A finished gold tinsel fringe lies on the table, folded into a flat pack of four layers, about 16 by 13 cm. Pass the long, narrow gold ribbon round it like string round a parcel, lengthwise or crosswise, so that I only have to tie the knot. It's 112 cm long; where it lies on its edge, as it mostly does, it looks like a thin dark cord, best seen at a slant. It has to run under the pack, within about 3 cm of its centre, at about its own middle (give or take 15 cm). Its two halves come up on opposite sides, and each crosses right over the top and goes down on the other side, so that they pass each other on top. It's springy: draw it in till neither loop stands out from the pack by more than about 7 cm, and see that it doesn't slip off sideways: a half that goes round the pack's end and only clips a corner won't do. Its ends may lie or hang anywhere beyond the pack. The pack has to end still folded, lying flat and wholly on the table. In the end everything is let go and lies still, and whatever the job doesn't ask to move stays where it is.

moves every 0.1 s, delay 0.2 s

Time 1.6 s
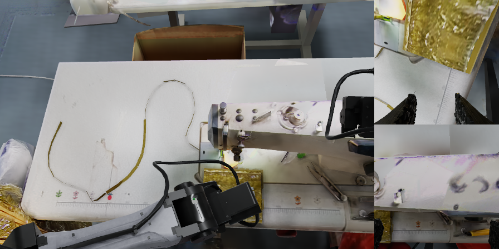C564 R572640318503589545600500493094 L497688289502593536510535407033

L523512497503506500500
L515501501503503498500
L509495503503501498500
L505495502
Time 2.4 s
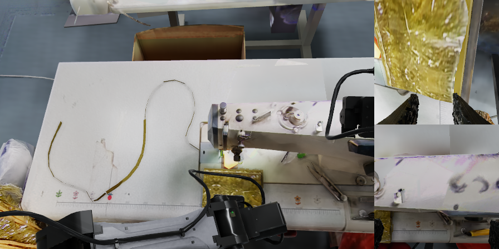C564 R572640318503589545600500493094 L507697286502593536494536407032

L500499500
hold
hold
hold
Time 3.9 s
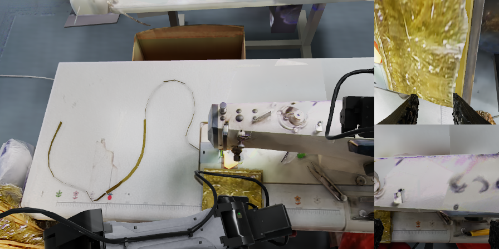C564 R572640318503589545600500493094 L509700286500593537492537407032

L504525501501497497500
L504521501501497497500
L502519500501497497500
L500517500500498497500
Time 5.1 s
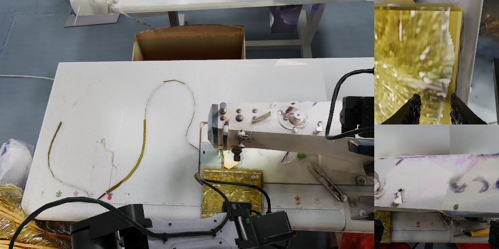C564 R572640318503589545600500493094 L512713286500593537493537407026

L496508500500498499481
L496507500500499500487
L496506499499499500491
L496505499499499500491
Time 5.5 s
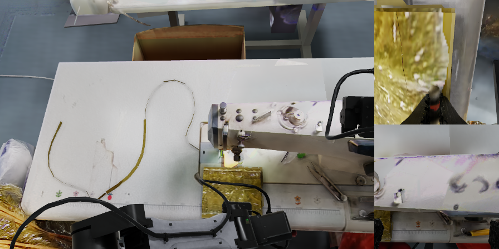C564 R572640318503589545600500493094 L512713286501593538494538408009

L496504499499499501491
L496504499
L496504499
L496504499
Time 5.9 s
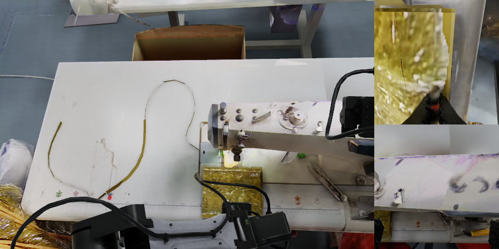C564 R572640318503589545600500493094 L512714286501592538495538408009

L496504499
L496504498
L496504498
L496504498
L496504499
L496504499
L496504499
L493487498
L490472497
L482459499
L474447501
L467450504
L460460507
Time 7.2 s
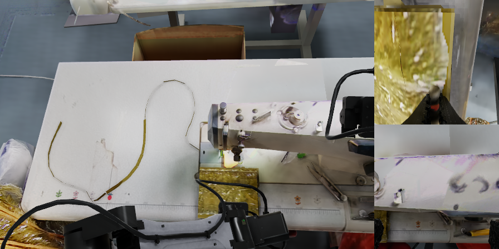C564 R572640318503589545600500493094 L509709286500592538495538408009

L454472507498502502491
L449481505497503504491
L450483505497504504491
L453483505498505503491
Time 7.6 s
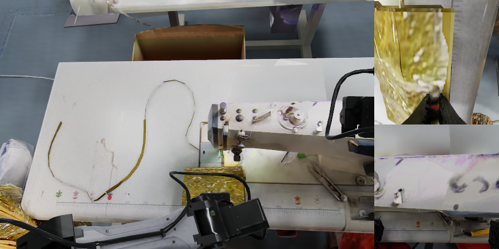C564 R572640318503589545600500493094 L496698290502592540500540408009

L454483505498505502491
L454484504497505502491
L457485503497506502491
L469489499497507502491
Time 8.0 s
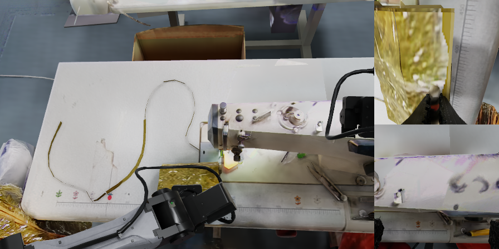C564 R572640318503589545600500493094 L484694293501592540501540408009

L475491497497508502491
L478492496497507502491
L478491497497506501491
L482491497498506500491
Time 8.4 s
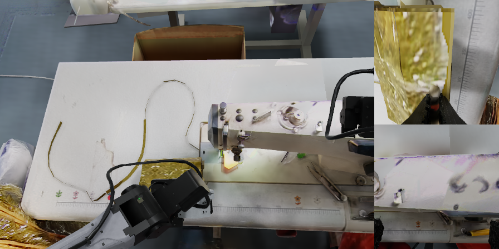C564 R572640318503589545600500493094 L474692296500592540500540408009

L485492496498506500491
L488493495497506500491
L490493495498505500491
L491493495498505499491
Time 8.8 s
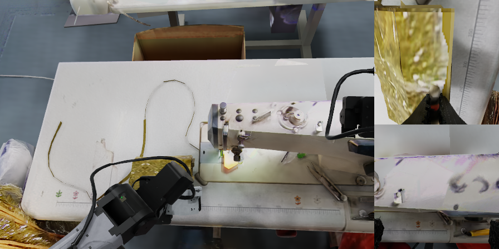C564 R572640318503589545600500493094 L468690297499592540499540408009

L491493496498504499491
L491493496498504498491
L494494495498504499491
L498494494499505498491
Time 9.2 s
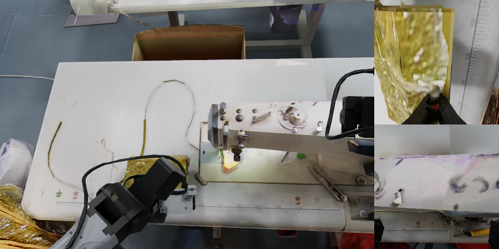C564 R572640318503589545600500493094 L464690298498592539498539408009

L500495493499505498491
L500495494499504498491
L500494494499503498491
L500494495499503498491
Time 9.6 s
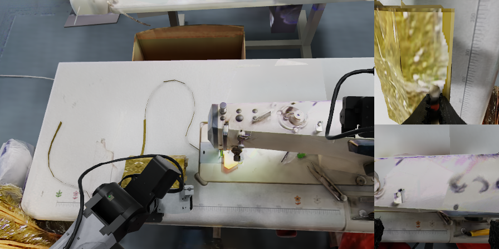C564 R572640318503589545600500493094 L464690297499592538497538408009

L500495496
L500495498
L501496499
L501496501
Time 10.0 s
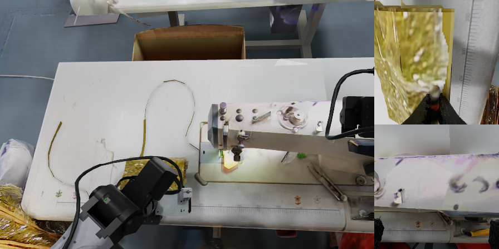C564 R572640318503589545600500493094 L463689296500593537495537407009

L502496502
L502496503
L502496503
L502496503
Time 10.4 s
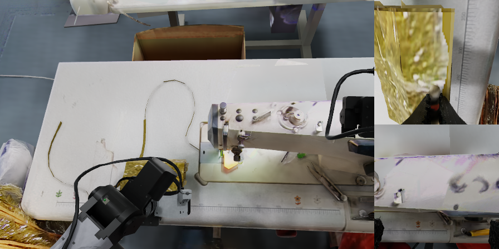C564 R572640318503589545600500493094 L463689295501593536494536407009

L501498502
hold
hold
hold
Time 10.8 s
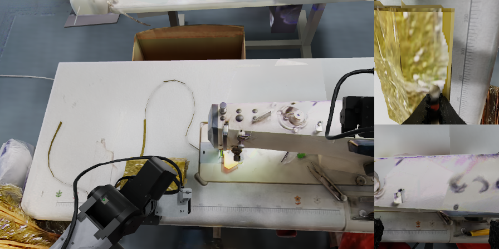C564 R572640318503589545600500493094 L464688296501593537495537407009

L495501514
L491503528
L490503537
L496503545502504499491
L499502549503507498491
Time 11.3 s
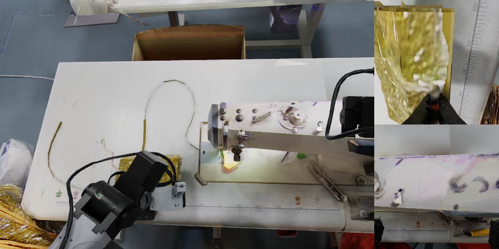C564 R572640318503589545600500493094 L459689299498593536499536407009

L500501549504507498491
L500500550505507497491
L499501551505506497491
L498502549504506498491
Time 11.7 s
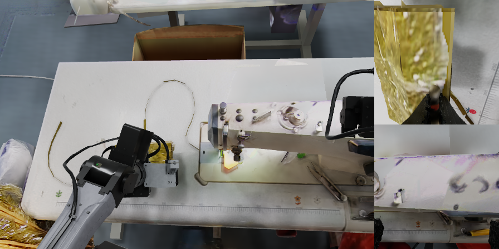C564 R572640318503589545600500493094 L455691311497594533499533406009

L497503550504505498491
L497505550504505498491
L496507548504504498491
L497519538504504498491
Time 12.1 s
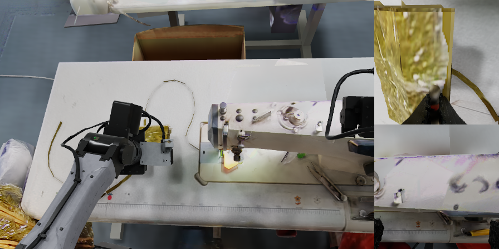C564 R572640318503589545600500493094 L452692325498594533498533406009

L499528529504504498491
L501526519503504499491
L503530509502503499491
L504531501501503499491
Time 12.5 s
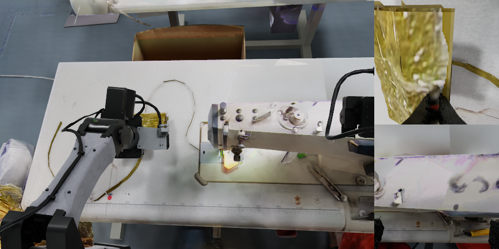C564 R572640318503589545600500493094 L450696335499594535497535406009

L503532498
L503530498
L503523500
L503521500
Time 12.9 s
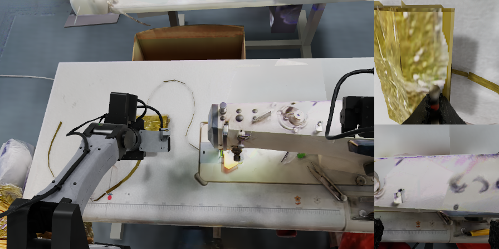C564 R572640318503589545600500493094 L450702336499593536496536407009

L503520499
L503523497
L503524495
L503523495
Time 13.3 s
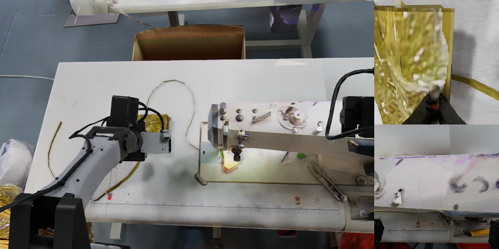C564 R572640318503589545600500493094 L450705337500593538496538408009

L502521496
L502517497499501499533
L503515496498501499533
L502514496498501499524
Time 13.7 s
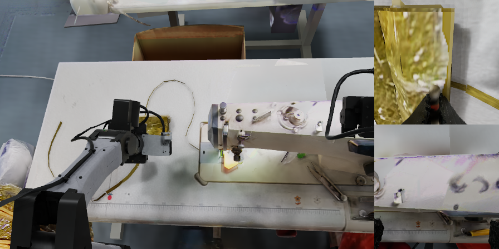C564 R572640318503589545600500493094 L450708336500593538496538407013

L502515495
L502515495
L502512495
L502507497
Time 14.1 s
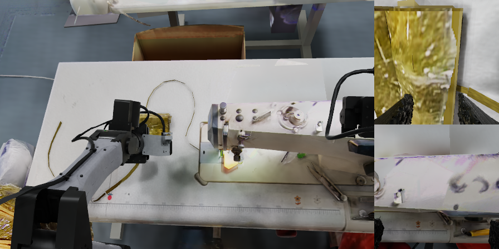C564 R572640318503589545600500493094 L450709336500593538496538407041

L501502500
hold
hold
L500501498
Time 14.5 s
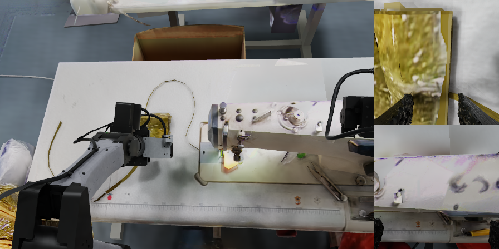C564 R572640318503589545600500493094 L450711336501593537495537407041

L500501498
hold
hold
L500482498
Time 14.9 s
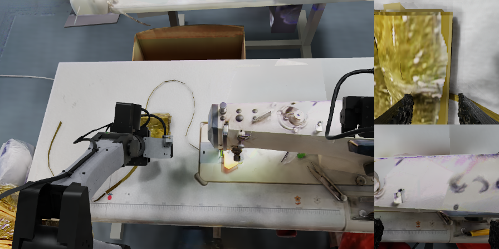C564 R572640318503589545600500493094 L450711336501593537495537407041

L500463497
L504451502500496499500
L508441510501493498500
L510455512499482495500
L512472507495473493500
L512489505492466492500
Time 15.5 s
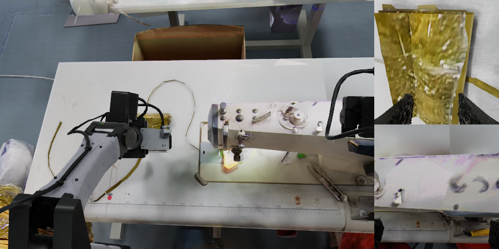C564 R572640318503589545600500493094 L451700339501592538499538408041

L512498507491462493500
L511499512492460493500
L512496515494459493500
L511495517495458493500
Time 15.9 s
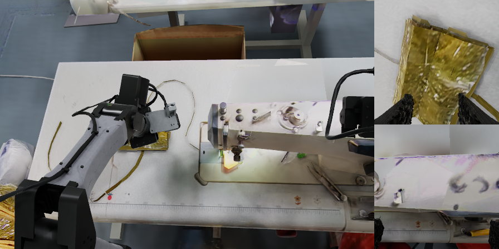C564 R572640318503589545600500493094 L457697343500595533528531409041

L512496517495458493500
L513497516494458493495
L513497516494458493495
L513496515494458494500
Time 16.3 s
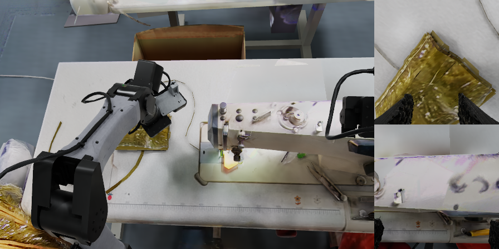C564 R572640318503589545600500493094 L462698350499596527562522424040

L514496514494459494500
L514497514493459494500
L515498513493459493500
L516499512493460492500
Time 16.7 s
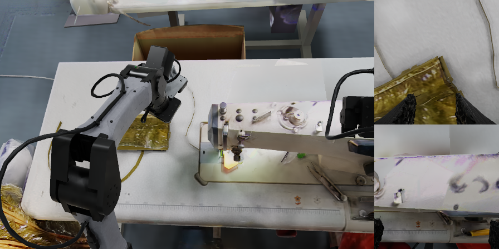C564 R572640318503589545600500493094 L468699358498598521589511456036

L518499511492460492500
L521499513493471494500
L524499516495482497500
L517499507496490500500
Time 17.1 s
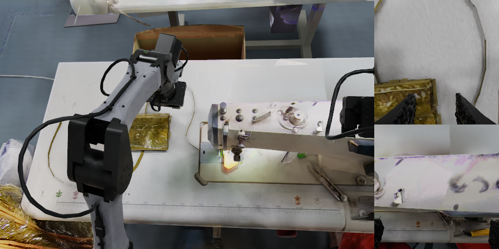C564 R572640318503589545600500493094 L471700364500598517599503486036

L510498498496495501500
L503497492496496501500
L500496494497497501500
L501495496498498502500
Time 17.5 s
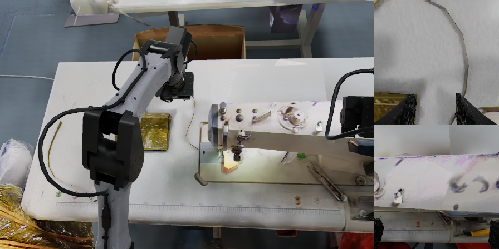C564 R572640318503589545600500493094 L477701369501599516600500496036

L501495496498498502500
L501496497
L500499497
L499501498
